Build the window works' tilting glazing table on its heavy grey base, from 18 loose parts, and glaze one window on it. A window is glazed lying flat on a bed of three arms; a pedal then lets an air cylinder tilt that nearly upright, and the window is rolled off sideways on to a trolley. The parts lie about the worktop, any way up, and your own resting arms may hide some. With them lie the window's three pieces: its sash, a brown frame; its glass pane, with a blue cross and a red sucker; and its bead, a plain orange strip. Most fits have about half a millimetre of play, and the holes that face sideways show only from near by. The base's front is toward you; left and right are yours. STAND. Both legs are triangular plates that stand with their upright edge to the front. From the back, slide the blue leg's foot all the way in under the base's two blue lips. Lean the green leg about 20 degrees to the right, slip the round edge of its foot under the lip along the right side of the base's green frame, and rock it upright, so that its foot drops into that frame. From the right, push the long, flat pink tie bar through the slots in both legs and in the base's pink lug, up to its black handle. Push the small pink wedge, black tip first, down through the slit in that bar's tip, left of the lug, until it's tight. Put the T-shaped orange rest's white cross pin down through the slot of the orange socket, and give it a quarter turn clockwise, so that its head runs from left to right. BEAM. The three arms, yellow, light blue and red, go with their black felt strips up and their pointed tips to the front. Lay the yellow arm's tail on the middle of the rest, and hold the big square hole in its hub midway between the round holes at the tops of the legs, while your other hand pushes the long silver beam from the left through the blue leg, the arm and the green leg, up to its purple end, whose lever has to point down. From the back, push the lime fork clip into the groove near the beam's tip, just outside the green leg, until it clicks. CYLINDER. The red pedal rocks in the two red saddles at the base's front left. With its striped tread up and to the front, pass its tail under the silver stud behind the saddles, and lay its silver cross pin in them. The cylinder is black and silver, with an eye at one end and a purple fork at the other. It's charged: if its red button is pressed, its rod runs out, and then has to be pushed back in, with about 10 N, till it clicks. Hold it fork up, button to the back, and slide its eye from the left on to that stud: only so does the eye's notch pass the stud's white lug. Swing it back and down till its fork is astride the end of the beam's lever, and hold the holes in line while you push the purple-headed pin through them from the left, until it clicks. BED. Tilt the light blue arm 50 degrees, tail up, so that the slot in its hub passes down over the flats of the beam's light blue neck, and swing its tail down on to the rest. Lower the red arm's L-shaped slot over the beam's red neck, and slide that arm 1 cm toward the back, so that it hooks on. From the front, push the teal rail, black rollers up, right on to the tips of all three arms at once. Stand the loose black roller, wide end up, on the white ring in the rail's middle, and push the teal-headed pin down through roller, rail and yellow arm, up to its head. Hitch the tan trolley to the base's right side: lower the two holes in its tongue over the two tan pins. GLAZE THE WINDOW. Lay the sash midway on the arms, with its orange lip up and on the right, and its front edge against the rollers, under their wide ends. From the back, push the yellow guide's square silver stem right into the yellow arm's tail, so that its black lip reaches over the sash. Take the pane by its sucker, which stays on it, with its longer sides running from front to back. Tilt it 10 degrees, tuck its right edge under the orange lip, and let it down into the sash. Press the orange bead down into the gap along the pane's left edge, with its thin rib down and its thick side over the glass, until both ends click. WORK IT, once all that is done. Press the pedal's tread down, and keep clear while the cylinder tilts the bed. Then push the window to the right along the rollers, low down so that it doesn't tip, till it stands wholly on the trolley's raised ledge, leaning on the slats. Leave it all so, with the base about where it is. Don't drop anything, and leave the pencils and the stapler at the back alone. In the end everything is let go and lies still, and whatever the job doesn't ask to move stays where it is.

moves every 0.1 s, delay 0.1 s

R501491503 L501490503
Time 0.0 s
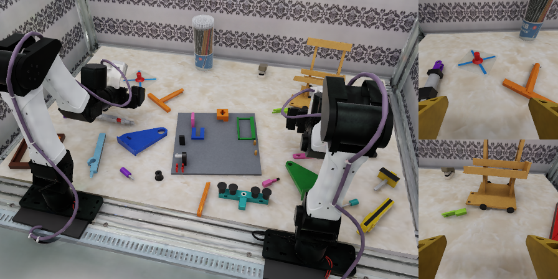C543 R567664452520540590598496480093 L427665486526539588596501471093

R501482507 L502481507
R500472509496500501500 L503472509496500501500
R500461512494499502500 L503460512494501502500
R498459508491499502500 L503459507491501503500
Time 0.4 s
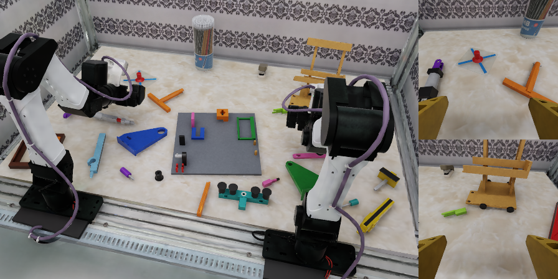C543 R568658454520542588598496480093 L428660488526543587596501471093

R496469500486499504500 L501468500486502505500
R493478493482498504500 L500476492483502506500
R492478491481498505500 L499476489482503507500
R490475488481497505500 L499473485482503506500
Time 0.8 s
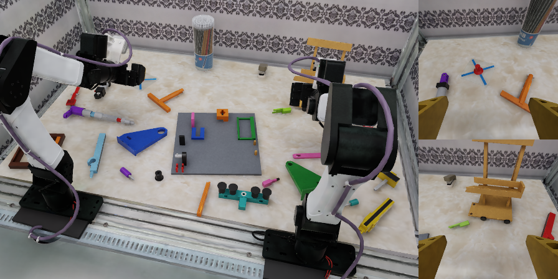C543 R568647456518552583598496481093 L429649490525553581595501470093

R489472485482497505500 L499470483483504506500
R487473481482497505500 L497471479483504506500
R486474478482497505500 L497472475482505506500
R486473479483497505500 L496470474483505505500
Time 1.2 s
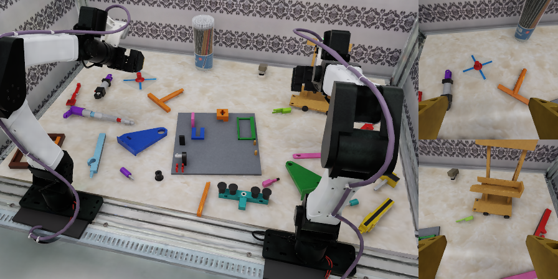C543 R566638455515563576598497483093 L429640488524564573595502467093

R487473480484498505500 L496468475485504505500
R489479481486498504500 L496473476487504504500
R489488482486498504500 L495480477487503504500
R490497483486498504500 L496488479488503504500
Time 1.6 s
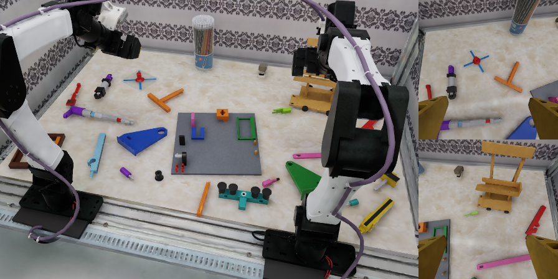C543 R564626451512572569599498485093 L429628483524573564593501463093

R491497485487498504500 L496491482489502503500
R492496488490499503500 L497495485490502503500
R492495489492499503500 L497496487491502502500
R493495490493499502500 L498496489492502502500
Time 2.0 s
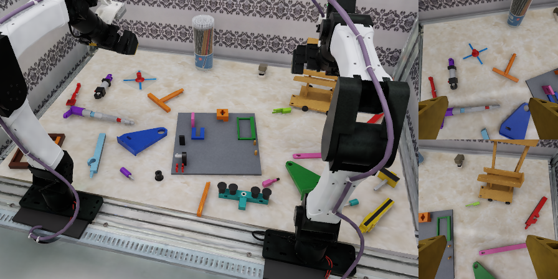C543 R562625448510578562599499486093 L428625479523579557592501462093

R494495491493499502500 L498495491493502502500
R495496494495499502500 L498496493495501501500
R495498495496499502500 L499497495496501501500
R495499496497499502500 L499498496
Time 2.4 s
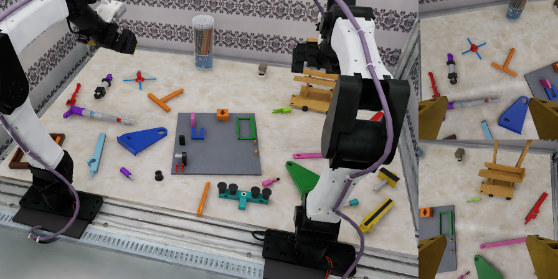C543 R562624447509581558599499486093 L428625477522581553592500461093

R496498498 L499497498
R496496499 L500496499
R496496500 L500496500
R497496500 L500496500
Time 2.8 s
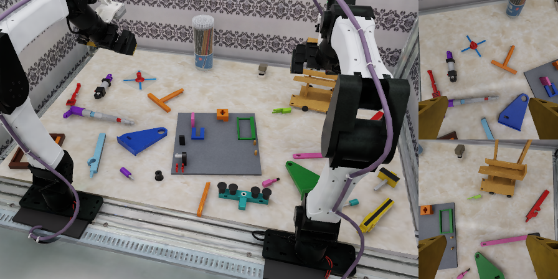C543 R561624446508582557599499486093 L428624477522582553592500461093

R498499499
hold
hold
hold
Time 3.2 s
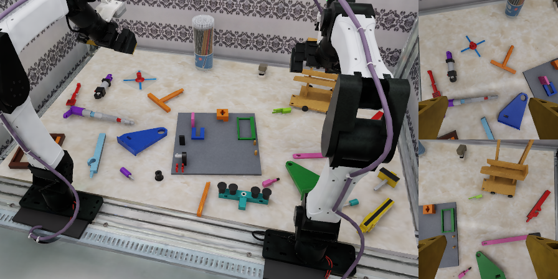C543 R561624446507582557599500487093 L428624477523583552592500460093

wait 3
R499503494497501500500 L497503495498499501500
R498506488494501501500 L494506489494498502500
R497511474487502502500 L488511476488497504500
R496515463482502502500 L484515465483496506500
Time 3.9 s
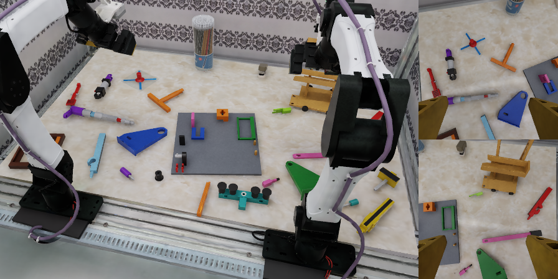C543 R560625443507585553599501487093 L427625474521585548592499461093

R497513466484502502500 L485514468485496506500
R496513461482502502500 L483514463483496507500
R495512457480502502500 L482512460482495507500
R496509461483502502500 L482509464484495507500
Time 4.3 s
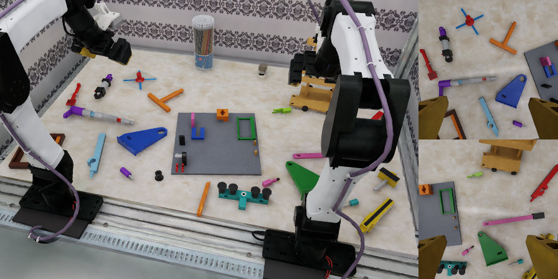C543 R558629434504592538599501485093 L424629465517592534592497462093

R496507463484501502500 L482506465485495507500
R497505464485501501500 L483504467486495507500
R498502472488501500500 L486503474489495506500
R498501473489501500500 L486503475490495506500
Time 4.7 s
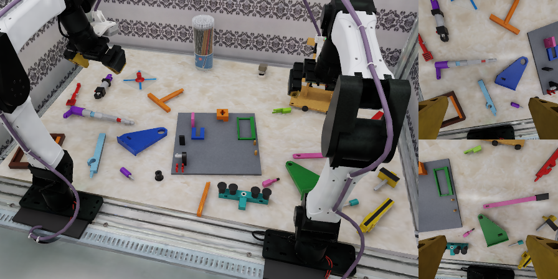C543 R557630426503596527599502485093 L421630458513596524593496463093

R498501475490501500500 L486502476491495506500
R499502478491501500500 L487502479492496506500
R500501479491501500500 L488500481493496506500
R500500480492501500500 L489500482494496505500
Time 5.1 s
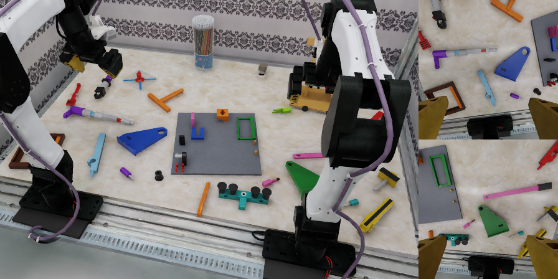C543 R556631421501598520599502484093 L419630454510598517594496465093

R500500482493501500500 L489500483494496505500
R500501482493501499500 L489501483494496505500
R500500482493501499500 L489500483494496505500
R500500483493501499500 L490500485495496505500
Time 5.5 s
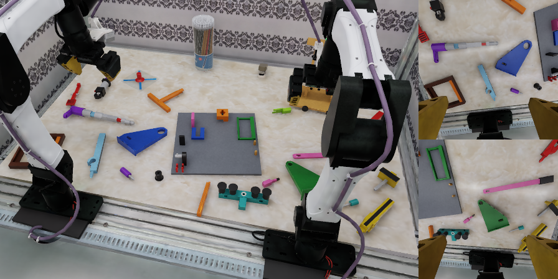C543 R556631419501599516599502483093 L418631451508599513594497466093

R501499484494501499500 L490499485495496505500
R501500484494500499500 L490499485495496505500
R501500485494500499500 L491499487496497504500
R502500487495500499500 L492500489497497504500
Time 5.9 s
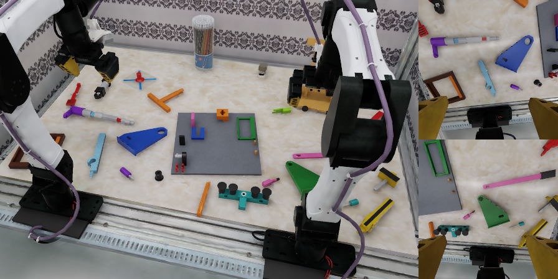C543 R555631417500599513599502483093 L417630449507599510594497466093

R502500489496500499500 L492500490497497504500
R502500490496500499500 L493500491498497503500
R502500491497500499500 L493500491498497503500
R502500491497500499500 L493500492498497503500
